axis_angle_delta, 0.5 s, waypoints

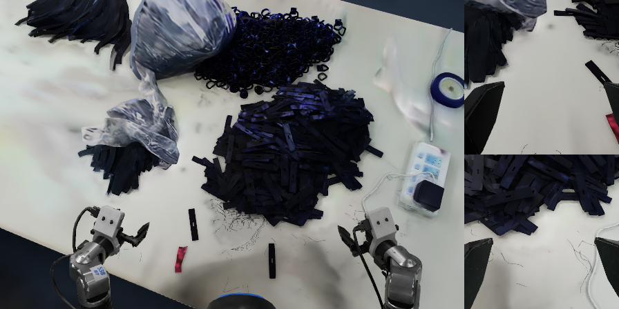R 290 -281 157, 72 29 -63, 35 -94 -2, 82. L 298 269 150, 74 -33 -59, -39 -92 3, 82. Camera 67 25 993, 44 0 -90, 1 -100 1

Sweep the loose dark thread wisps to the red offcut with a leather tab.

left position: -0.4 -5.3 -1.6; rotation: 0.21 0.97 0.08 3.9; gripper: 5.4
